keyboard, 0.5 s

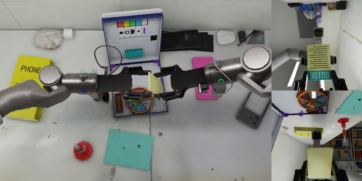R 70 648 251, -87 49 -1, 0 -1 -100, 55. L 34 632 251, 100 -3 -1, 1 -1 100, 55. Camera 863, 1 94 34, 100 -1 0

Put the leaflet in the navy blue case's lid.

R> z15 L> x41
